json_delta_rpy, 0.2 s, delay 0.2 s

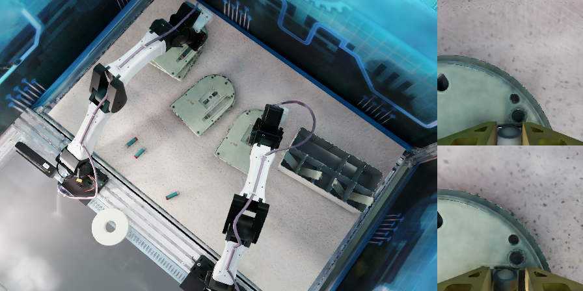R 509 -130 49, 44 7 -89, 18 -98 1, 17. L 624 271 89, 56 -3 -82, -5 -100 0, 13. Camera 138 -195 1281, 17 13 -98, 62 -79 0

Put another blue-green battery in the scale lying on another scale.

{"right": {"position": {"x": 1.0, "y": -0.1, "z": -0.1}, "grip": 0.17}, "left": {"position": {"x": 0.2, "y": 0.5, "z": 0.1}, "grip": 0.00}}
